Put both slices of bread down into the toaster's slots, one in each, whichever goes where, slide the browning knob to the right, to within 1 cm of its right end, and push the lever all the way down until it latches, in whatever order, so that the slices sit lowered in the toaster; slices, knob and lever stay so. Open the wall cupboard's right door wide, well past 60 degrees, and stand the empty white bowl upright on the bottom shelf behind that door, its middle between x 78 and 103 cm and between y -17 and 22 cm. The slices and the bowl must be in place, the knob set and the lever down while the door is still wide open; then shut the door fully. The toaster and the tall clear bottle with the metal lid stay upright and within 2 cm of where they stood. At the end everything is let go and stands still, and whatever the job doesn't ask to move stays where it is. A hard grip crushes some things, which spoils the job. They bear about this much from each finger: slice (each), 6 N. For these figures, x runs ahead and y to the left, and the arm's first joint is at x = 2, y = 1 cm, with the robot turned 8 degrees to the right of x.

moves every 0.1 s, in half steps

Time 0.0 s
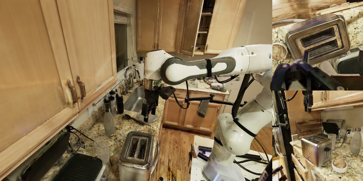C525 R521611388496599488450488414087e641543371

R503518530496500502500
R506536556491500506500
R509562600485500511489
R511582631479500515489
R514594648475500517486
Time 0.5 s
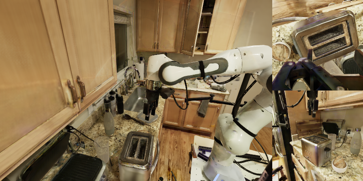C525 R524619402492598482450480416075e641543374

R511598651475500517494
R507600651475500517489
R502600650475500517493
R501600652475498517489
R500600656475498517493
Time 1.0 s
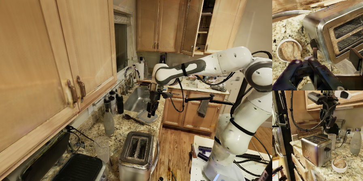C525 R528637429482592466452462421059e632542382

R498598659477498518489
R493596666478498516493
R491600669478498516489
R492602667477498515494
R482618633479496512492
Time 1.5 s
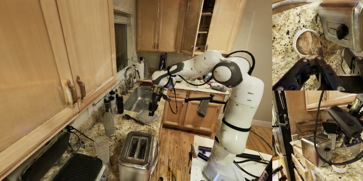C525 R531654456471584455455446429043e612545397

R473632599480494510500
R456636537486494505500
R445632490490494503500
R448602470496494502500
R452576470
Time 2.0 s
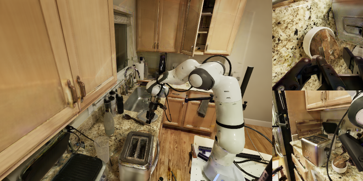C525 R527676460470580448457439433040e595554409

R468540487
R480518500
R490504507
R493502510
R493502510
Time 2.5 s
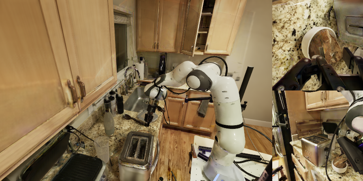C525 R524681457470580447458440432040e592556410

R493502510
R494502508
R496502505
hold
hold
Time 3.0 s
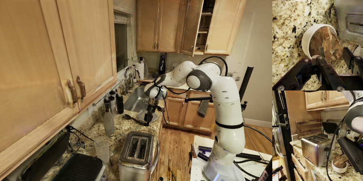C525 R523681458469580448459440432040e592556410

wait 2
R495516494498502499500
R491528486
R483548473500506500500
R477562461
R477564456
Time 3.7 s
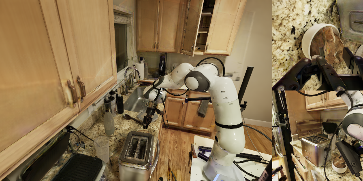C525 R520687456467579449457439433040e589558411

R479560458
R482544467
R486532475
R492516484
R495506489
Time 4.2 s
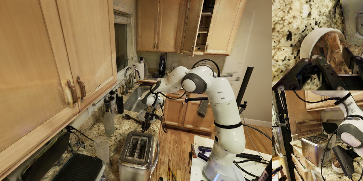C525 R518695451467579449457439433040e585560412

R497500493
R497498493
R499498492
R500498493
R501498496
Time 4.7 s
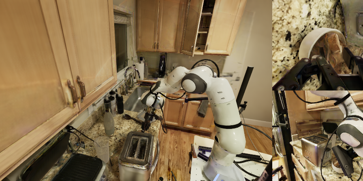C525 R517696450468580449457440433040e585560411

R502496497
R503494500
R503494500
R503494500
R503494500
R502496501
R502496501
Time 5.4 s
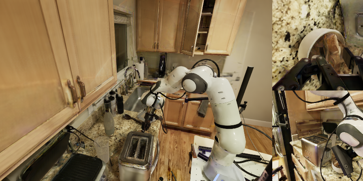C525 R517695450467580449457440433040e585560411

hold
hold
hold
R502502501498502499477
R502502501498502499477
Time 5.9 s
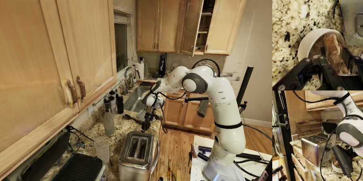C525 R517695450467580449457440433036e586560411

R500502500498502499481
R499500502498502499491
hold
hold
hold
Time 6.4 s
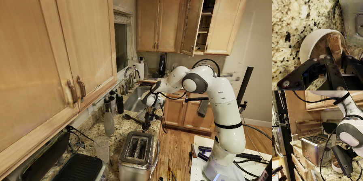C525 R518695450467580449457440433017e586560411

hold
hold
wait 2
R498494499
R498488499
R498474499
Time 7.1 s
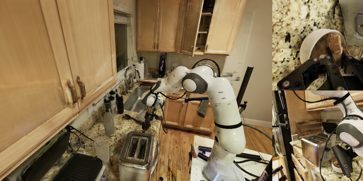C525 R518695450467580449456440434017e586559411

R498460499
R498438499
R502420497
R506392495
R510370493
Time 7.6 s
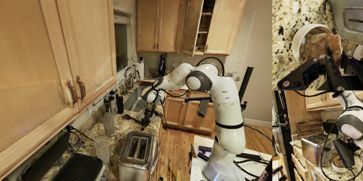C525 R516684451466579450456439434017e591556408

R506352477496508502500
R503342462492522504500
R502340440487538508500
R502342422485548511500
R496352400481560516500
